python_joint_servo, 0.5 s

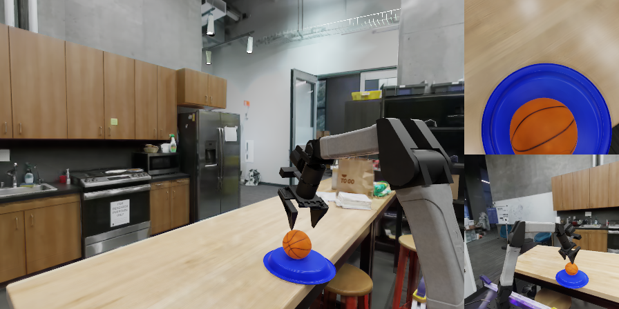R joints -34 111 101 -53 0 1, 364 -246 138, 38 -26 -89, -57 -82 0, 74. Camera 84 473 406, 61 -79 -7, -79 -62 2
arm.servo_j([-0.593, 1.938, 1.763, -0.921, 0.006, 0.009])
arm.gripper.move(0.074)

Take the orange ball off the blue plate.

arm.servo_j([-0.592, 1.956, 1.739, -0.889, 0.010, 0.009])
